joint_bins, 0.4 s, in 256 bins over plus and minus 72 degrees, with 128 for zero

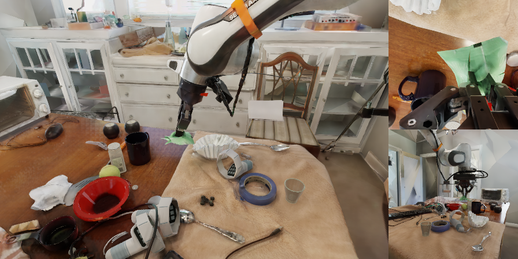R joints 18 29 -16 -101 26 142 -47, 719 78 167, 24 17 -96, -55 83 0, 15. Camera 384 532 507, 45 -73 -51, -85 -52 -1

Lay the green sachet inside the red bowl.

133 134 128 137 126 128 141 0
